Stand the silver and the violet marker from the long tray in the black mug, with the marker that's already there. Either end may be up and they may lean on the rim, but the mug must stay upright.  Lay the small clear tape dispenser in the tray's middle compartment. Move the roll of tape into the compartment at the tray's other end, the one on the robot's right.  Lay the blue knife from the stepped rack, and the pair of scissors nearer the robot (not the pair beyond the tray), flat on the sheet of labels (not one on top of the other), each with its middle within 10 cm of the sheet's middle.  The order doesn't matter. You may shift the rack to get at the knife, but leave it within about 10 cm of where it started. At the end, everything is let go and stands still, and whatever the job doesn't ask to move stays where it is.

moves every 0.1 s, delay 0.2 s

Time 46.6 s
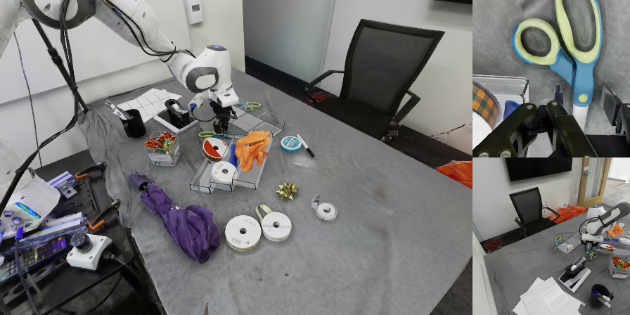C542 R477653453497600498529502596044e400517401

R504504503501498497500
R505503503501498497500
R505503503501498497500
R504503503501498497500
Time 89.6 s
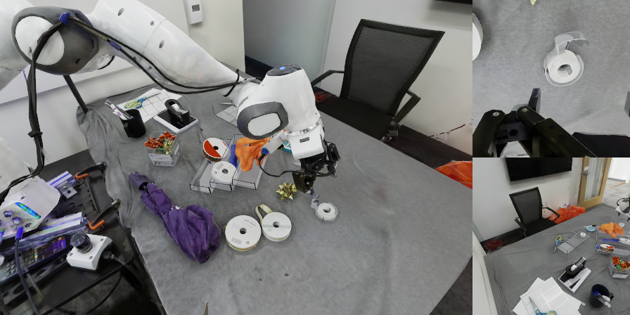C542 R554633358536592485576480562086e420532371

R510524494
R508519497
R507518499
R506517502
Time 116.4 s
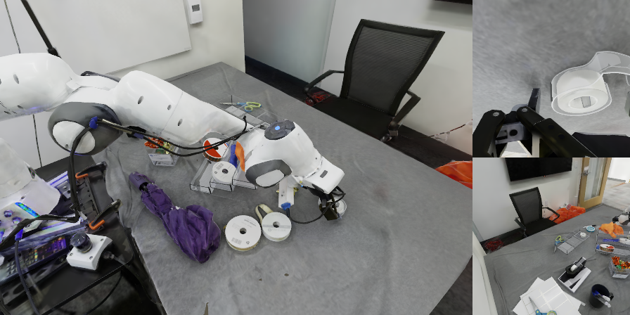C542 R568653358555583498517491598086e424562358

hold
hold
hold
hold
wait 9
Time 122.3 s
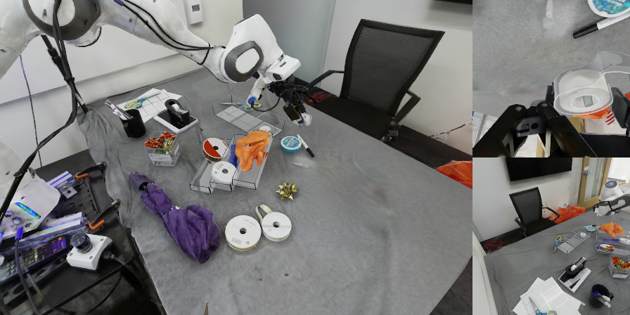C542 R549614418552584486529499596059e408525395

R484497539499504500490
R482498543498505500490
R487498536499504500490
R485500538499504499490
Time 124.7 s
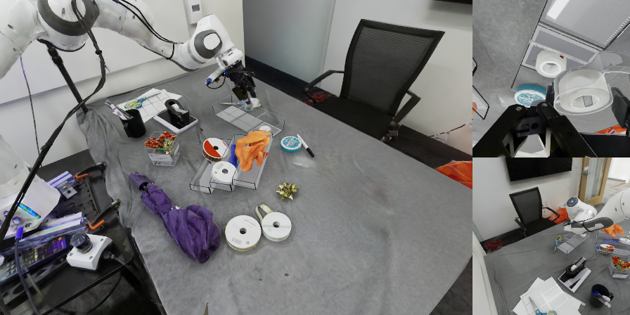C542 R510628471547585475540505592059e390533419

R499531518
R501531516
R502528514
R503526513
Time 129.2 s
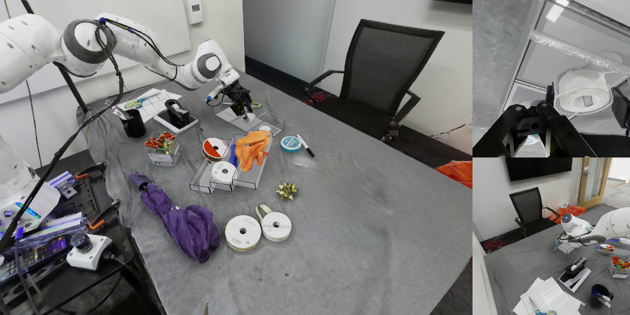C542 R507649477548584474541505591059e392551421

hold
hold
hold
R499500500500501500514
R500500500500501500508
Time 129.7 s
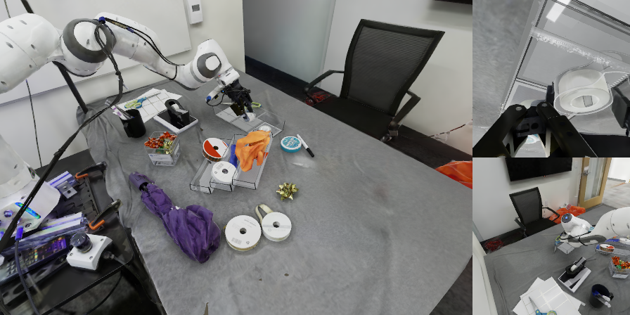C542 R507649476548584474541505591059e392550421

R500500500500500500508
hold
hold
hold
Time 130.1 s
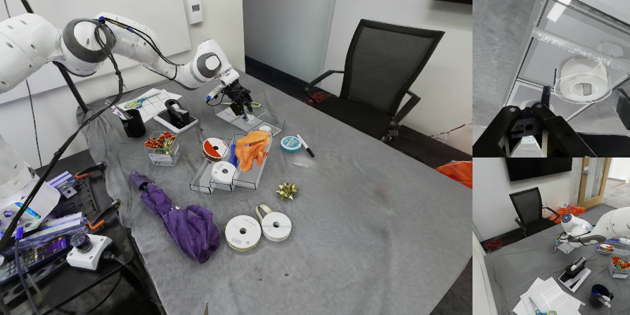C542 R507649476548584474541505591067e391550421

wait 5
R499492500
R498484499
R497469498
R497456498
R492451484501499502460
R487450470502498503460
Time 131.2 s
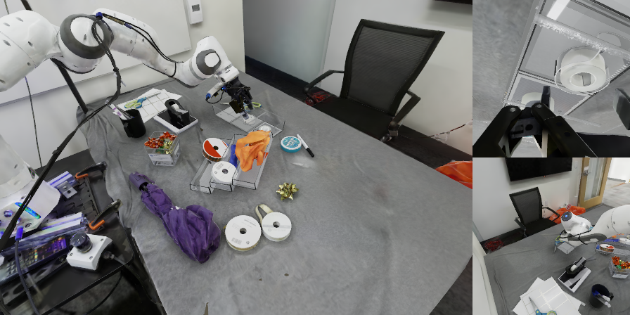C542 R507646476548584474542505591067e391548421

R482461458502497505460
R478472453503497505460
R474480451503496506460
R478489465503496504464
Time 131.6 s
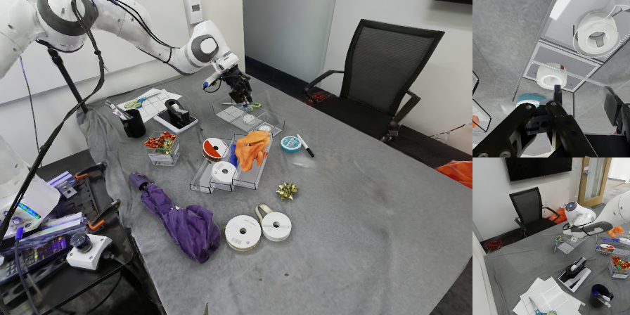C542 R506630470546585475541505591041e387531420

R478489467503496504474
R479487467504495504483
R480484463505495504492
R486486473504496502500
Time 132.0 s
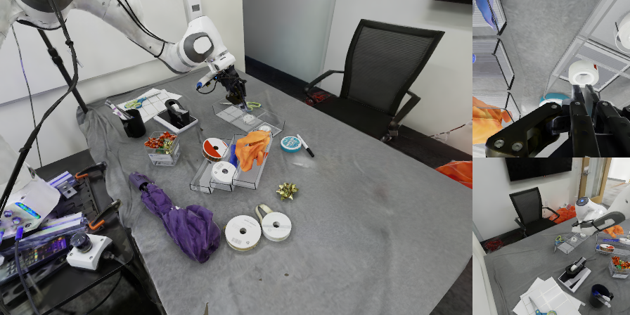C542 R501627457542588477539506592004e384517416

R487483471505496502500
R487482468505496502500
R487481462505495503500
R492484471504496502500
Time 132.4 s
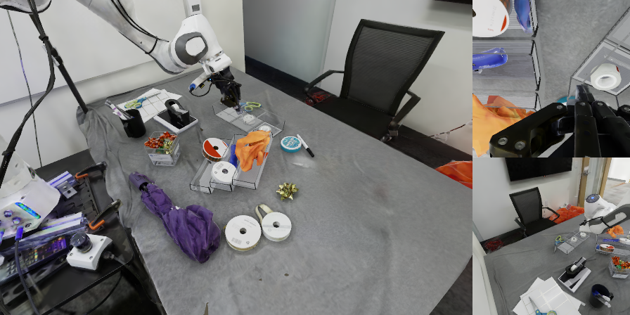C542 R496624447539590480537505593000e382507411

R492483470505496502500
R491484469505496502500
R489484464505495502500
R493486474505496501500
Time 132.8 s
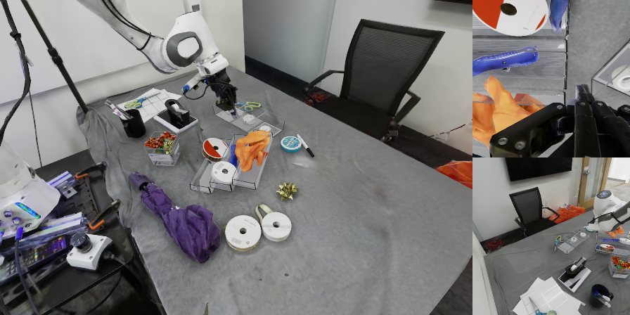C542 R492621437535592482535505594000e380499404

R493493473505496501500
R492500471505497501500
R493505470505497500500
R499512474504497499500
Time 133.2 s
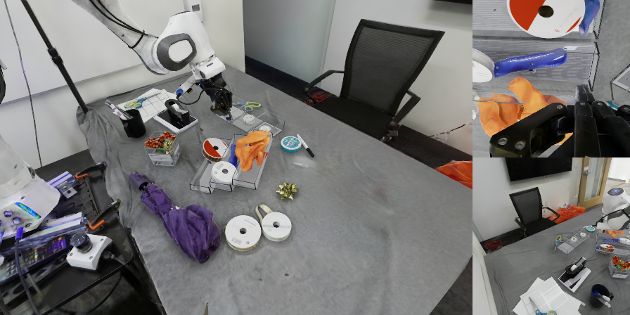C542 R487620426532593485532504594000e379493398

R504517480504498498500
R509519488503498498500
R514520492503499498500
R517515497502499497500
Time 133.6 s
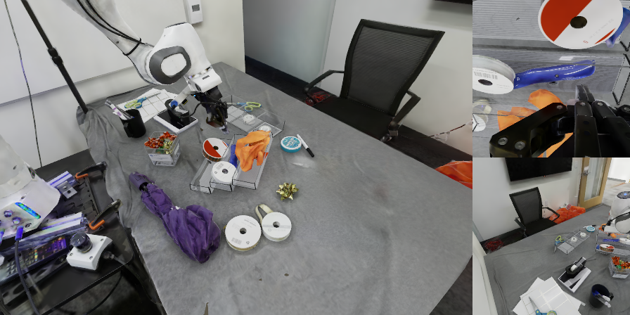C542 R484625417530594487531503595000e381491394

R520515499502499497500
R521514500502499497500
R522514500503500497500
R522511501503500497500
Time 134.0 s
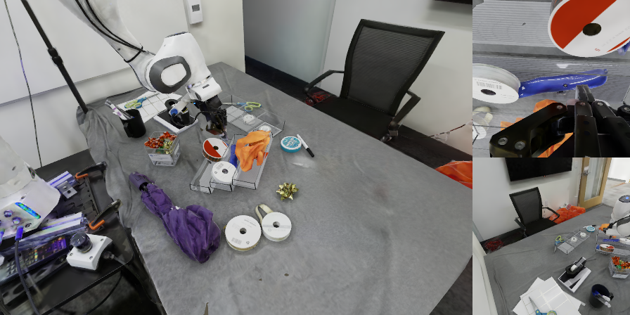C542 R483630414530595487530503595000e383493394

R523510501502500496500
R524509503502500496500
R524509503502500496500
R525509503502500497500
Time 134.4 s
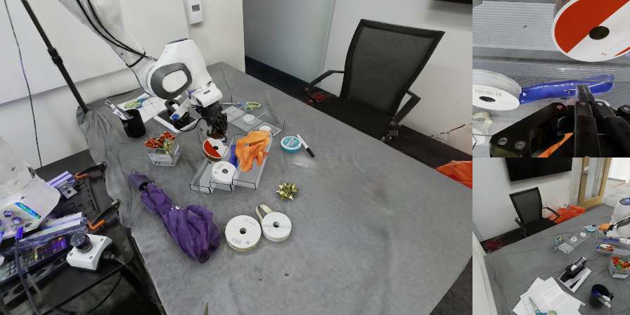C542 R483633413530595488530503595000e385495394

R525509503502500497500
R525507504502500497500
R524505504502500496500
R523503505502500496500
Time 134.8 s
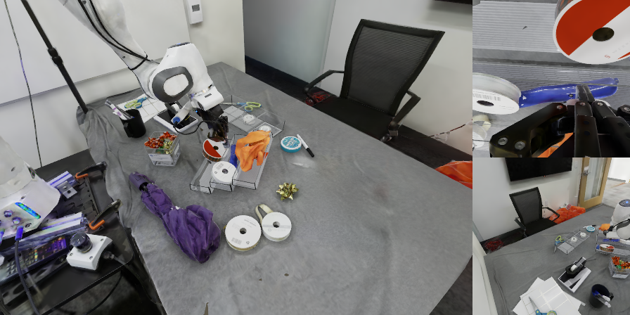C542 R484636412530595488530503595000e386496395

R522502506502500496500
R522501505502500497500
R522501505502500497500
R519501504502500497500
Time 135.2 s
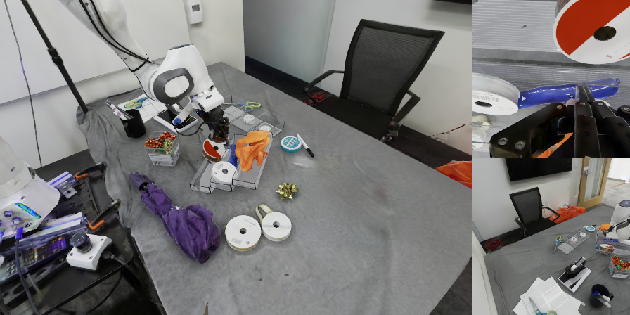C542 R485636412530595488530503595000e387497395

R513502503
R506502502
R501501502
hold
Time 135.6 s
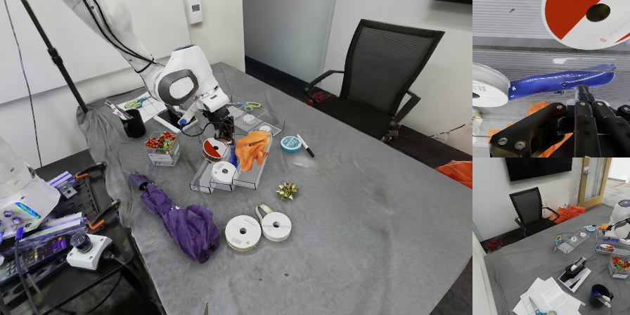C542 R490637413533594489530500595000e389499396

R498498500
R498498499
R498498499
R498498499
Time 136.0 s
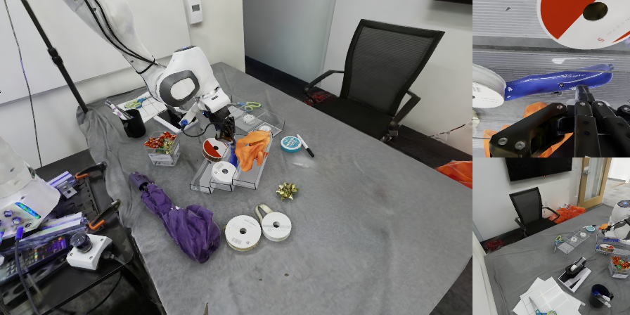C542 R490637414533594490530500595000e390500396

R498498499
R498498499
R498498499
R498498499
R498498499
R498498499
R498498499
R498498499
R498499498
R498500498
R498500498
hold
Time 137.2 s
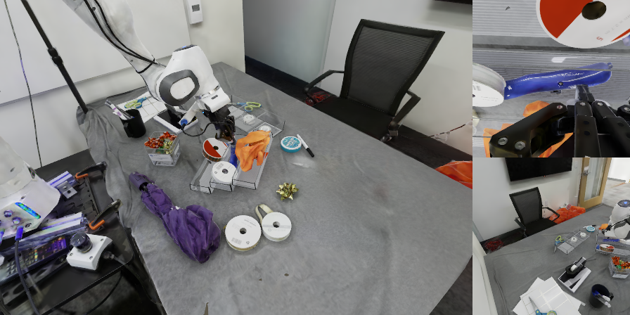C542 R490637414533594490530500595000e390499396

hold
hold
hold
hold
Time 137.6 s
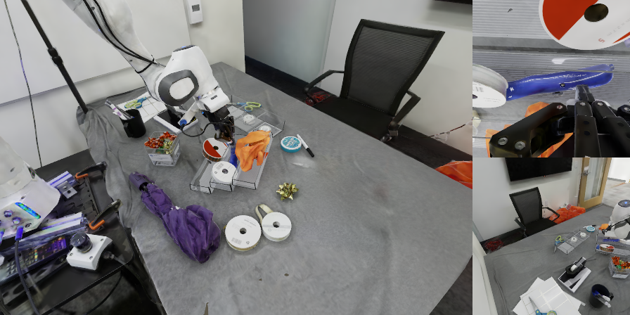C542 R490637414533594490530500595000e389499396

R501504500
R501507500
R501508500
R501510500
R501512501
R501513501
R501514502
R501514502
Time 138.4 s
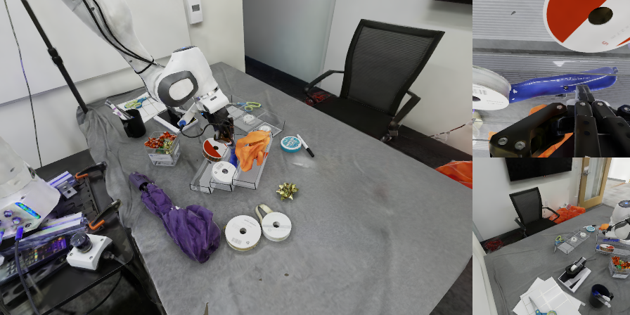C542 R489637413532594489530501595000e389499396

R501514503
R502513503
R502511504
R503509504
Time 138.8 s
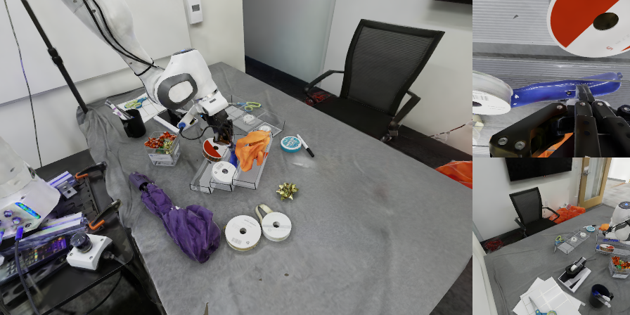C542 R488639412532594489530501595000e390500396

R503508504
R503508504
R503508504
R503508504
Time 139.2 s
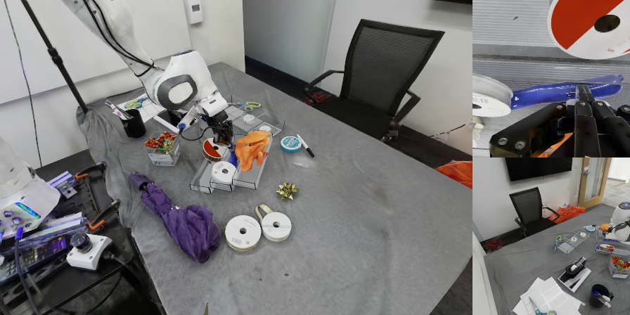C542 R488640412532594489530501595000e390500396

R503506503
R504503502
R504502501
R503502501
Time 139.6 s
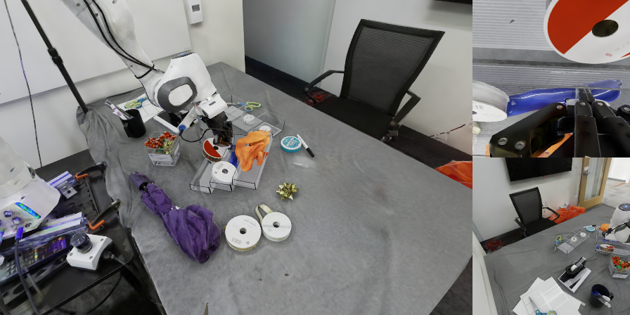C542 R488641413533594490529500596000e390501397

R502502501
R501502500
R500502500
R499502500
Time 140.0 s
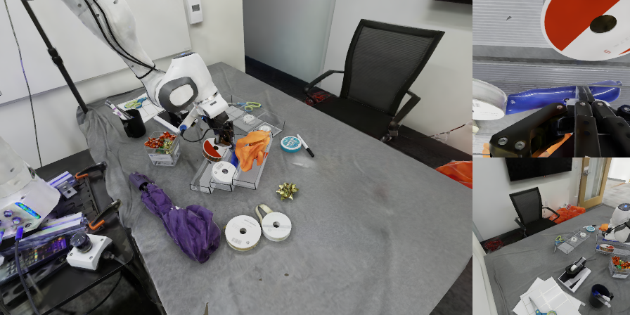C542 R489641413533594490529500596000e391501397

R499502499
R501501499
R503501500
R505500500
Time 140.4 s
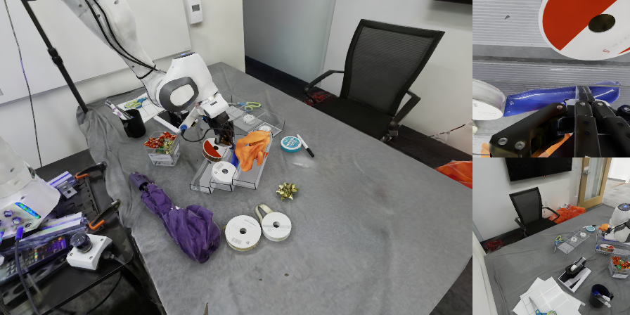C542 R489641413533594490529500596000e391502397

R507500500
R507500500
R507500500
R507499500
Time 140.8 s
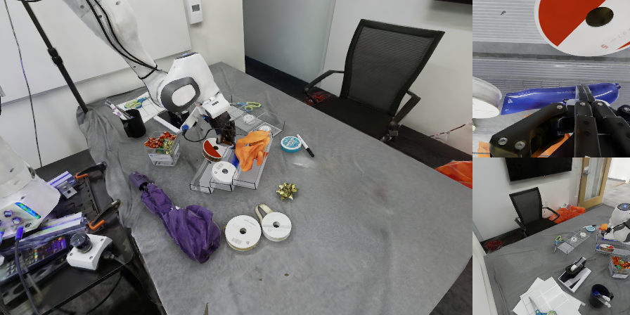C542 R491641414534594490530499595000e392502397

R506499500
R503493501498499502500
R500486502498498502500
R498483504497492503500
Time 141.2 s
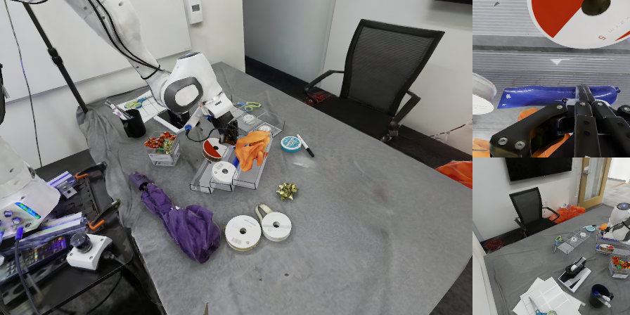C542 R493641414534594490530499595000e393503397

R497480506496487503500
R496480507494480504500
R496479506492476505500
R496479505492474505500
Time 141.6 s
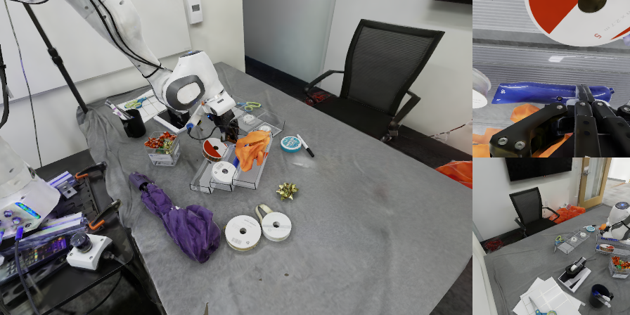C542 R494641416533594491524501597000e393503397

R496479505491473505500
R496480505491472505500
R496481505491471506500
R496481505491471506500
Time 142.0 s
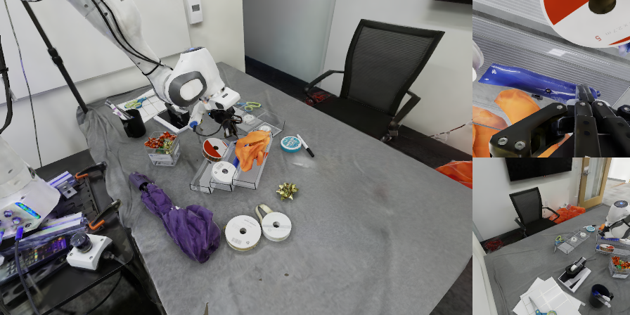C542 R494639419532595492501508600000e394502394

R497481504491471505500
R497481504491471505500
R497482504491471504500
R497482504491471504500
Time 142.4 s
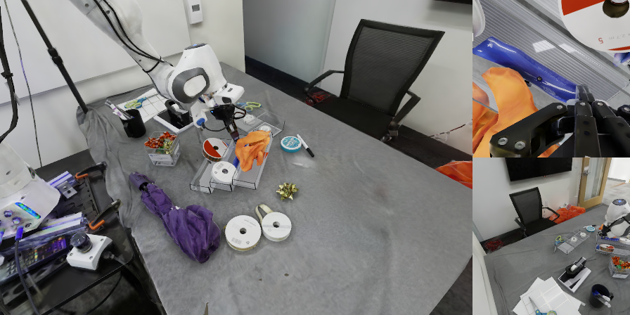C542 R493639421529595493477514596000e396502391

R498482503491471504500
R498483501491471505500
R499484500491471505500
R501485499491471505535
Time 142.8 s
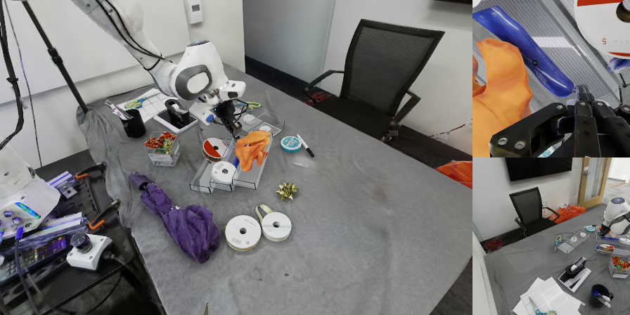C542 R493638424526596495449519584000e398502388

R502486499491471504535
R503488498492470504532
R503490498492470505523
R504493497492471505514
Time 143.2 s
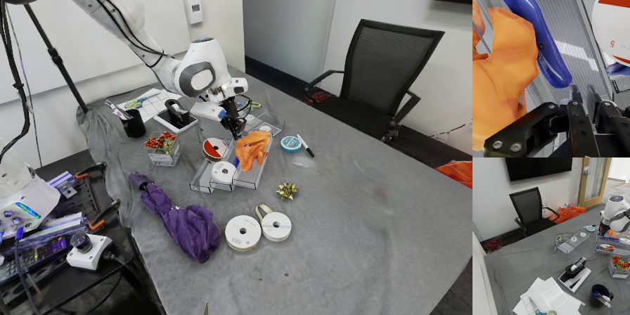C542 R494637425523597495427520566016e400502385

R506495497492472505506
R506496497493476504500
R506497497494480503500
R504496498496486502500
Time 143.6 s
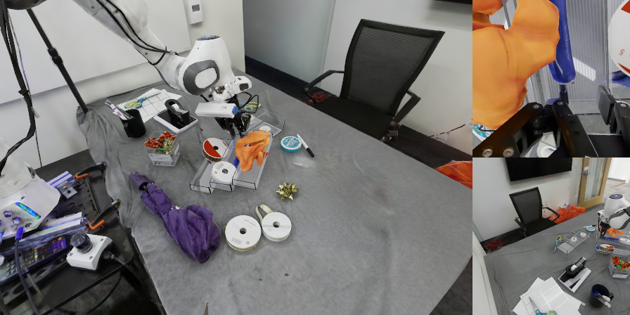C542 R494637425519598496413519546035e402502382

R503495498496490501500
R502493497497493500500
R501492497497495500500
R501492497497496500500
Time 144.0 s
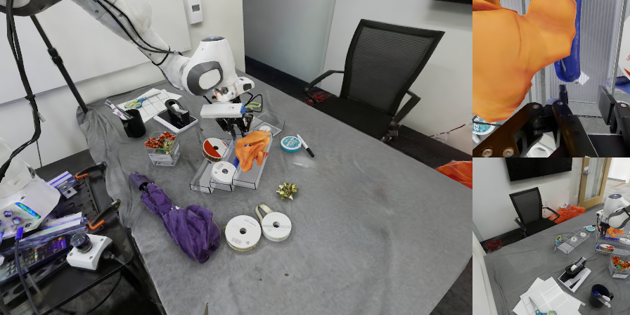C542 R496638426517599497407517534035e404504380

R501492497497496500500
R500492497497497499500
R500494498498498499500
R498495498
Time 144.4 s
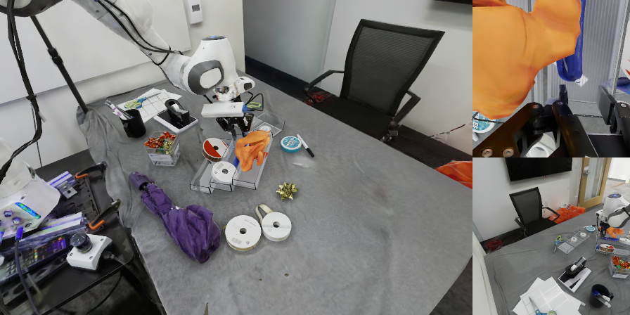C542 R496637425517598496407517531035e404504380

R497495498
R497496498
R497497499
R497499499
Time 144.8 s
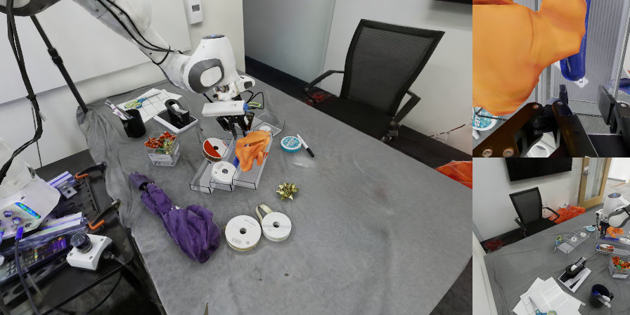C542 R497636425518598495406518529035e404504380

R496500499
R497501498
R497501498
hold
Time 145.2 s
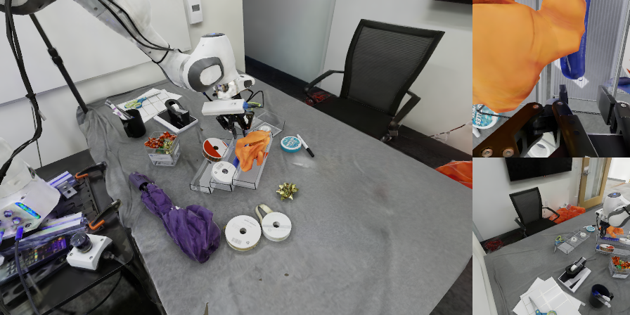C542 R496636425518598495406518529035e403503380

hold
hold
hold
R502500501
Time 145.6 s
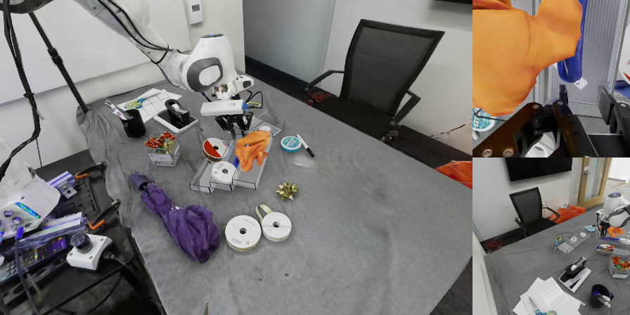C542 R495636425517598494406518529035e403503380

R501500501
R501500501
R501500502
R501500502
R502502499500500497491
R502503496499500495491
R501504494498500494493
R500505493498500493500
R500504492498500492500
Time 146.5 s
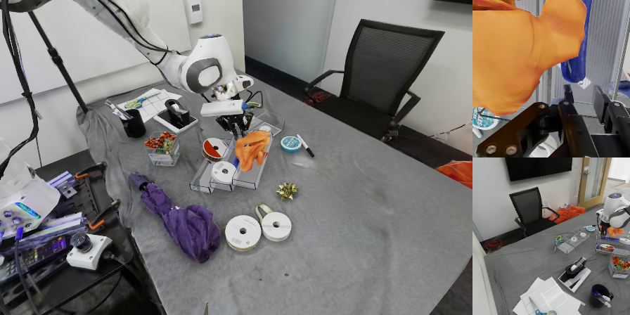C542 R496636424520598494407521529026e402503381

R499503493498500494500
R498501495499501496500
R499499498
R500498499
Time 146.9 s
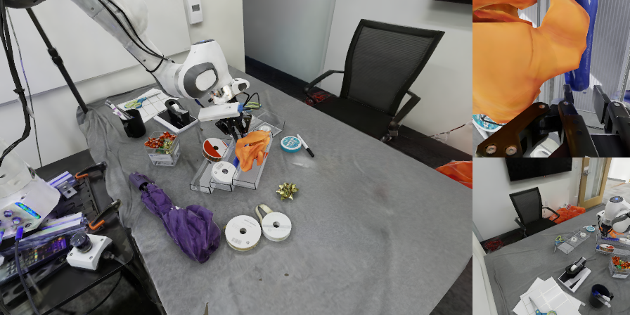C542 R497638422527596492408528528026e401503383

hold
hold
hold
R501505499
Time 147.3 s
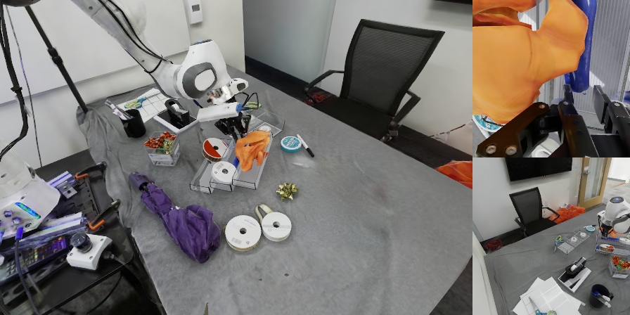C542 R496637422528596492409529529026e401502384

R503508499
R503508499
R505510500
R506513501
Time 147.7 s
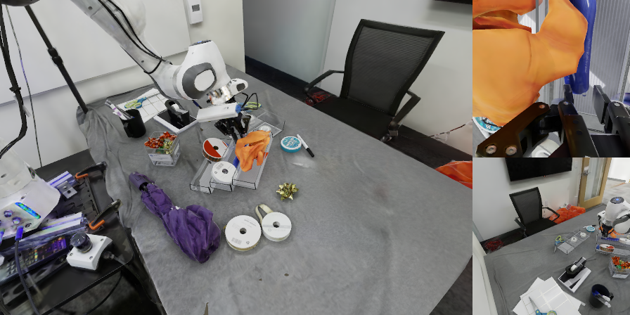C542 R496637421528596491409529529026e401502383

R506513501
R506514502
R507514502
R507514503
